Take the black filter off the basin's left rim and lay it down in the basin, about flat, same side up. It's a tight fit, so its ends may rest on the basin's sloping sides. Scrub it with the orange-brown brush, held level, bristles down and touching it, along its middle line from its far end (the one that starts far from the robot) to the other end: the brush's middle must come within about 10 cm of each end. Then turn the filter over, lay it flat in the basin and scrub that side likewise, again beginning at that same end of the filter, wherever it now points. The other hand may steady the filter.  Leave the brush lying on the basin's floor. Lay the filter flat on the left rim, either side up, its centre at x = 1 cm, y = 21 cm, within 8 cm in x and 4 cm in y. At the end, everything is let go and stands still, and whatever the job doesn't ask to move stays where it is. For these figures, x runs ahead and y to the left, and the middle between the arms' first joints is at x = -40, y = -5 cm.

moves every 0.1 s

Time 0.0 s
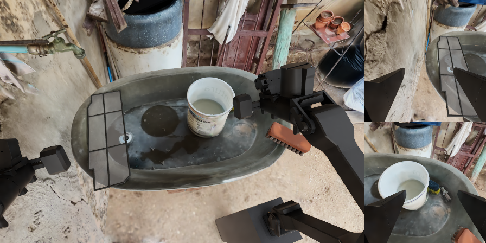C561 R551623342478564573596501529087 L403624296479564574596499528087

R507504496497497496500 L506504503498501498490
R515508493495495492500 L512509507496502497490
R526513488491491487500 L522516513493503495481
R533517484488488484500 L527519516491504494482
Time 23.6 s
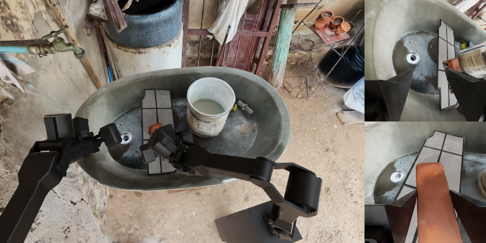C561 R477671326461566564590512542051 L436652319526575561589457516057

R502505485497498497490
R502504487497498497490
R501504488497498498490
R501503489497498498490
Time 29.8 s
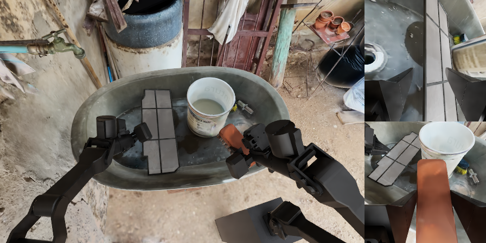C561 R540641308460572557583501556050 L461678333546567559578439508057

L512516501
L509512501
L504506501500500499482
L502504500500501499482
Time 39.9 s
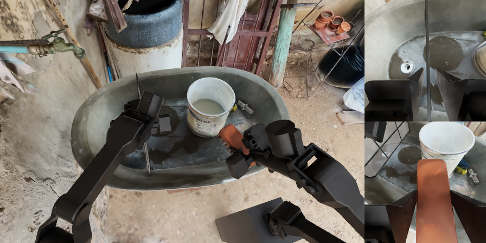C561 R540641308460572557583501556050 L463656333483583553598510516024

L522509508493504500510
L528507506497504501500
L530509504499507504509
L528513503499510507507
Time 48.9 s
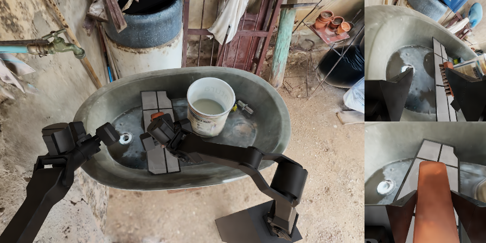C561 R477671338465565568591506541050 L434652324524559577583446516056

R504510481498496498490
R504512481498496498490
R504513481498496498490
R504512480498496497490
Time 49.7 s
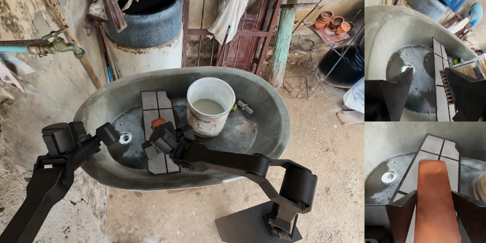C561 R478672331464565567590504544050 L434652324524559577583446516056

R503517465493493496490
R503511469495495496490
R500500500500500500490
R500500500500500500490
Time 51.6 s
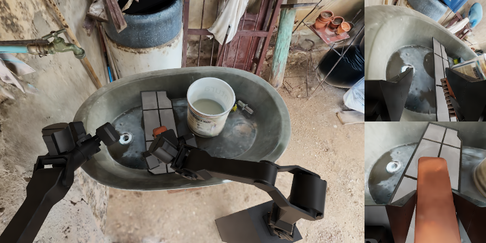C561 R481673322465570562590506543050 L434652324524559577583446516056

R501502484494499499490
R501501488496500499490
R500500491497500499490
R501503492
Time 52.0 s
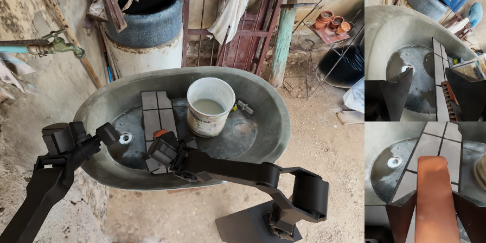C561 R481673318467573559590507542050 L434652324524559577583446516056

R500503493497500500490
R500502494
R501501493
R501501493498500499490
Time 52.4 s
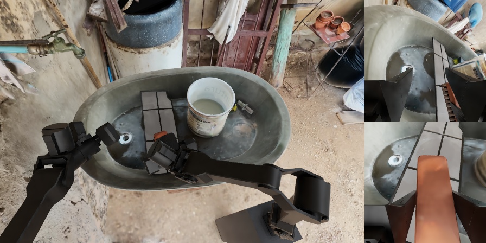C561 R481673316467575558591508542050 L434652324524559577583446516056

R500501493497500499490
R500501495
R500501495498500500490
R500501494
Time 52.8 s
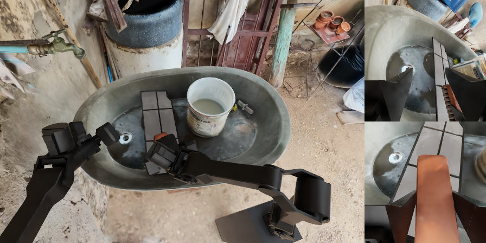C561 R482673315468576556591508541050 L434652324524559577583446516056

R500500494498500500490
R501502494
R501504494498500500490
R500503496
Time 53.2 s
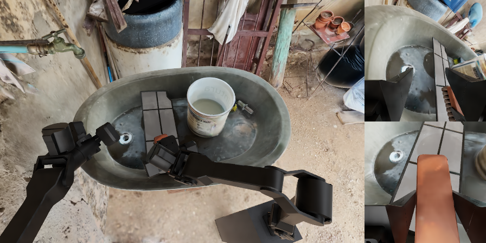C561 R482673313468577555591509541050 L434652324524559577583446516056

R499502498
R500502498
R500502497
R500500500
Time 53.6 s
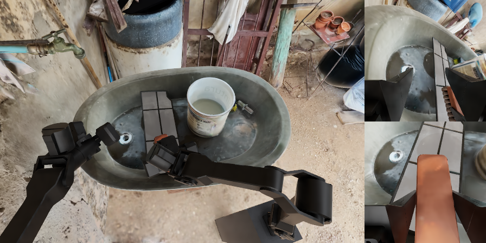C561 R482673313468577555591509540050 L434652324524559577583446516056

hold
hold
hold
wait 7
R500494500 L507506504
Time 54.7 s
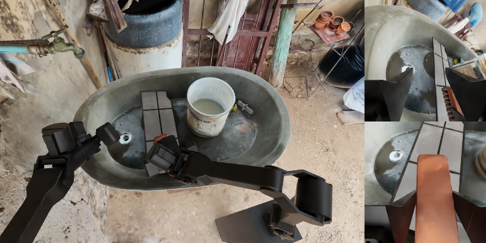C561 R482673313468578554591509540050 L435652324524559577583446516056

R501486500 L513512508500501499500
R509476497501498501490 L525523514500502498500
R519470496502497501490 L532530518500502497500
R534472494503494500490 L537534520500502496500
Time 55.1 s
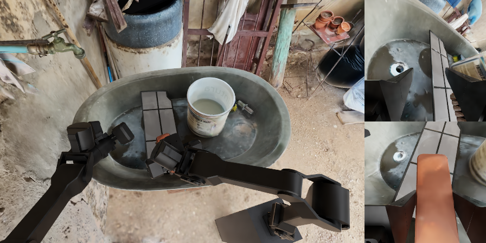C561 R487665310466578552589509544050 L445662330528558577581444514056

R544476493502492500490 L536533520500501496500
R548479491502491500490 L533530519500501497500
R548478491502491500490 L531528518500501497500
R549478495504494500490 L519517512
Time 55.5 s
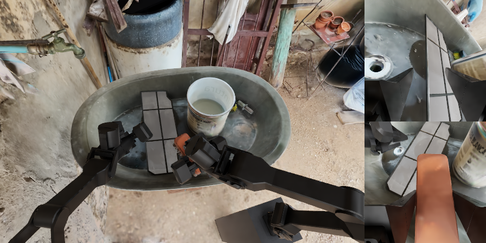C561 R506657306460577549583508556050 L458674336531557576579440513056

R549477499505497500490 L510508506
R549477504505500500490 L503501502
R549476505506501500490
R549477506506501500490
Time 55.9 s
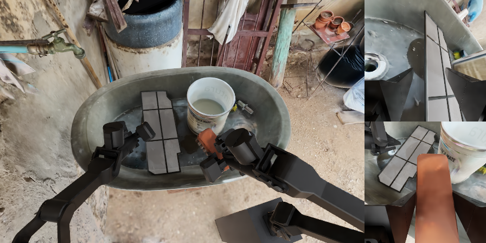C561 R525648306460574553582504557050 L459675337531557576579440513056

R549477506506502500490
R538481505505502500490
R527485504504501500490
R513491502
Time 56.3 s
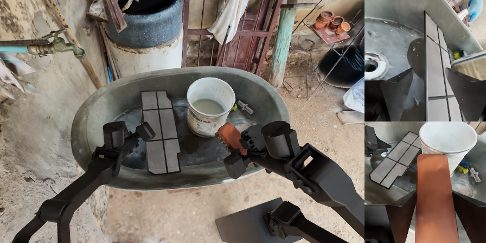C561 R539642308460572557583501556050 L459675337531557576579440513056

R505495502
R501497501
R501497501
R501498501
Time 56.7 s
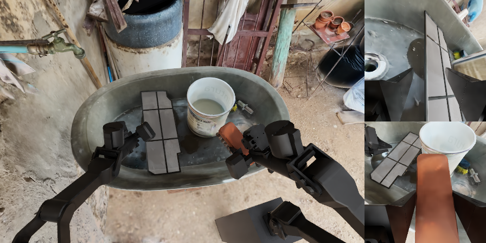C561 R539642308460572557582501557050 L459675337531557576579440513056

R502498502
R501498501
hold
hold
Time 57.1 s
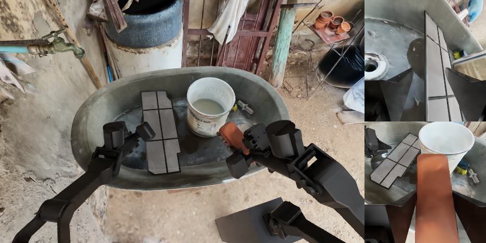C561 R540641308460571558583501556050 L459675337531557576579440513056

hold
hold
L504504501
L508510501
L512515502
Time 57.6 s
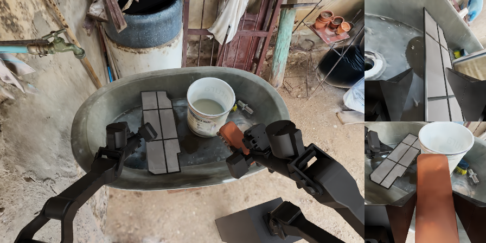C561 R540641308460571558583501556050 L461676337531557576579440513056

L514518502
L511515501
L506509501
L502504501500499500480
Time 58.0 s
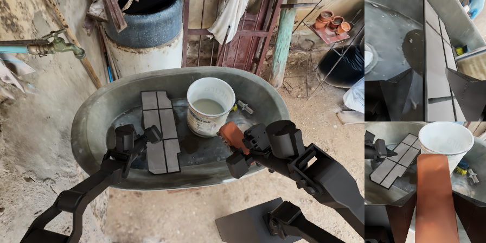C561 R540641308460571558583501556050 L465682338531557576579440512049

L501503500500499500480
L500502500500500500477
L497505499499499500488
L497504499499499500478
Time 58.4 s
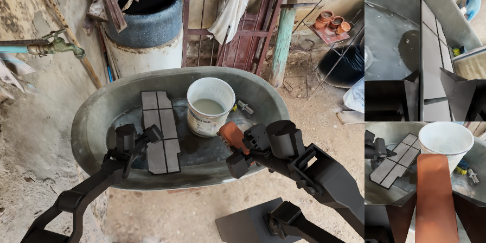C561 R540641308460571558583501556050 L466681338533555577578438511027

L497504499498499501481
L498497499499499501476
L499492499499499501476
L500487499499500501478
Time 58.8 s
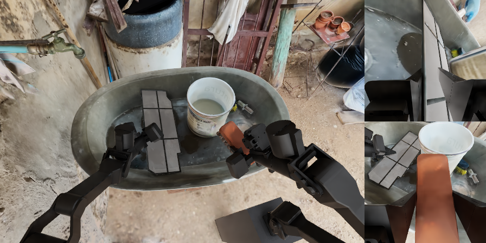C561 R540641308460571558583501556050 L467677338532555577578438512018

L501484499499500501481
L503482499499499501484
L504481499499499501487
L509478501499499501490
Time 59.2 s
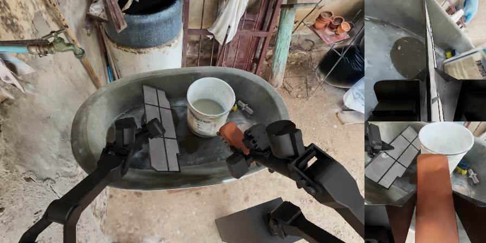C561 R540641308460571558583501556050 L469669338532556577578439512007

L513474501499499501492
R495502502 L513469500499499500495
R490505503500499500490 L510465499
R474514507500497499490 L499457494
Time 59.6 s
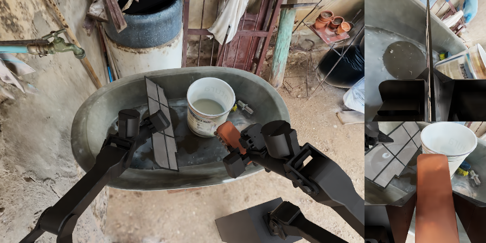C561 R536642309459571558582500557050 L473657338530558576579440514002

R461520511500496499490 L488451489500499499500
R453525513499495500490 L477456483499497498500
R452525514499495500490 L472464480499496498498
R451526514500494500490 L464481473499496497498
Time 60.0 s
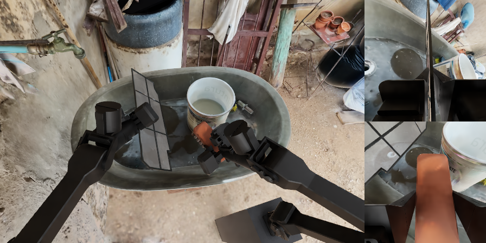C561 R518652314456572554578501563050 L463641332528557577577438518002

R450525514500494500490 L456492469498495496498
R451525515500495500490 L453498467498494496498
R451525515500496500490 L454498467499493496498
R453526519 L454500467499492495498
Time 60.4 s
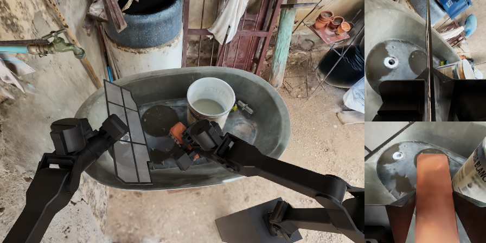C561 R498663320452572551573500568050 L444639319524558578571434526002

R455526523500501500490 L454501467499490495498
R457527526500503500490 L454501467499489496498
R457527527500503500490 L456501467500490496498
R459526526500503500490 L458501469500489497498
